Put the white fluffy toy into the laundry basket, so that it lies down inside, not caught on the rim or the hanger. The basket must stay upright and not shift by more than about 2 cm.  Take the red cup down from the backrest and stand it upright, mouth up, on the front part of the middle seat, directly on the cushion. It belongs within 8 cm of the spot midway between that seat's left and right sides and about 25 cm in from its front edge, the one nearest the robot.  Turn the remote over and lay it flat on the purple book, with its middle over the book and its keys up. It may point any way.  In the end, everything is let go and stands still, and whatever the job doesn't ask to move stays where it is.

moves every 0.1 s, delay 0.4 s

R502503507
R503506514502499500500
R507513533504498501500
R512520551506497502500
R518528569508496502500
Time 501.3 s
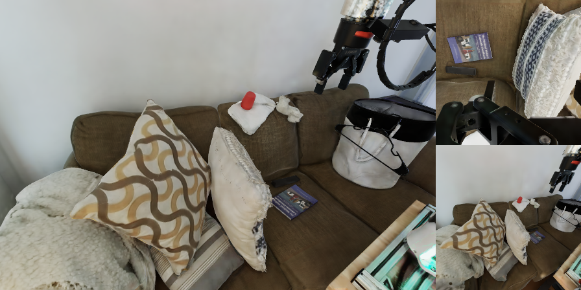C533 R583546387500600507411503455088e680476311

R521533580509495502500
R522536586510495501500
R522537587511494501500
R521537587511494501500
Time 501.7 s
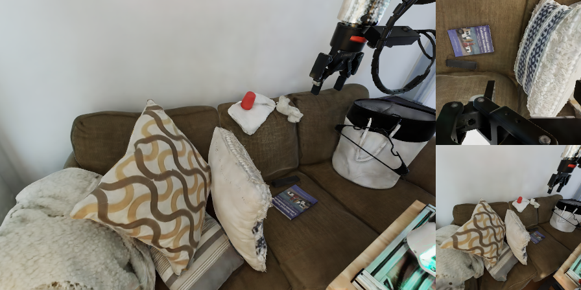C533 R584550396498599510411503454088e679475313

R520536586511494502500
R520536586510494502500
R520536587510494502500
R520536588511494501500
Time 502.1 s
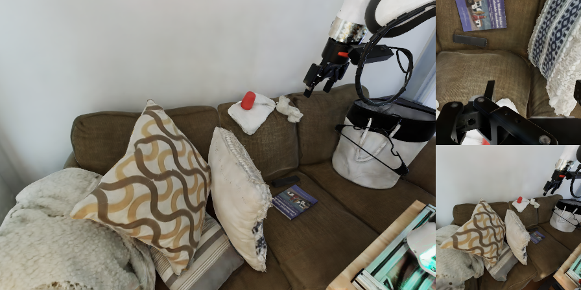C533 R590560421495598520413505451088e674474321

R519536589511494501500
R517534590511493501500
R516534592510493501500
R516534595511494501500
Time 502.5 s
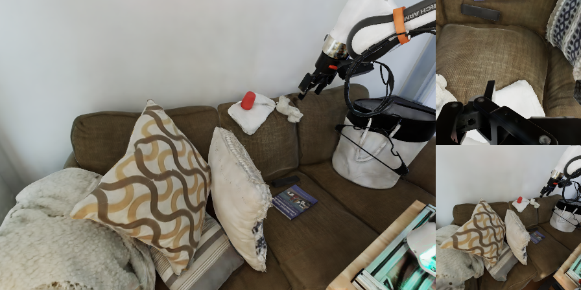C533 R596571445490595530415508447088e668473334

R516535596511494501500
R516536597511494501500
R515536597511494501500
R513533591510494502500
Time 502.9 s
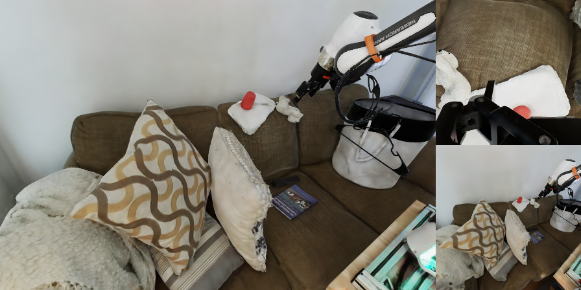C533 R602582469486591540418512444088e662475351

R511531585509495502500
R506523567507496503500
R502515553506497503500
R498506534504497502500
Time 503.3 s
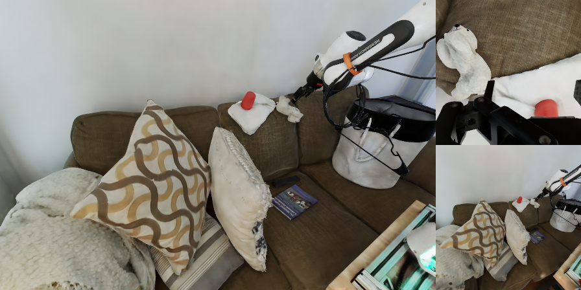C533 R609594498482585549421518441088e659484373

R496500522503498502500
R495496513
R496495509
R498496507
